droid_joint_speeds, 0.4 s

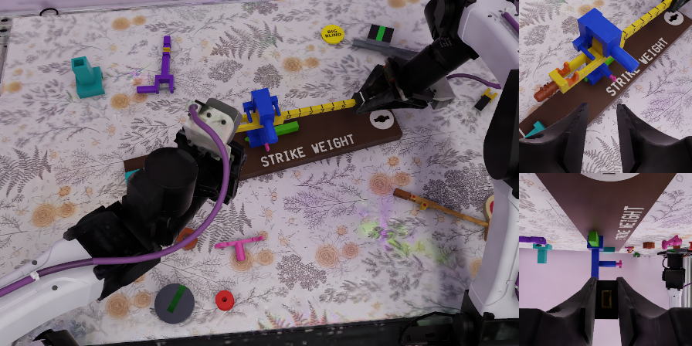R joints -2 128 107 -76 -36 73, 403 -191 98, -9 60 -80, -98 -20 -4, 20. L joints -50 70 41 9 -15 -5, 283 41 183, 79 -52 -32, -55 -84 0, 26. Camera -47 19 813, 42 -2 -91, -7 -100 -1

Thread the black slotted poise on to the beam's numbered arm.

[0.02, -0.01, -0.02, 0.03, 0.00, 0.03, 1.00, 0.00, 0.00, 0.00, 0.00, 0.00, 0.00, 0.69]
